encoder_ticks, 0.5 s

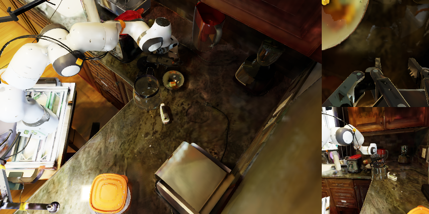R joints 18 45 11 -78 -10 123 -43, 659 324 378, -1 -1 -100, -96 28 0, 46. Camera 635 -477 1446, 1 45 -90, 100 -2 0
2255,2560,2173,1162,1934,3445,1555,46

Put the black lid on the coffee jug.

2251,2422,2184,1022,1948,3449,1610,46
